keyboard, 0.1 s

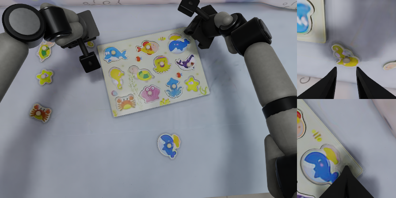R 156 601 297, -45 86 24, 45 -1 89, 0. L -164 582 269, -12 95 27, -92 -1 -40, 32. Camera 620, 6 99 14, 100 -6 0

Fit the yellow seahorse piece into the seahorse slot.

L> f3
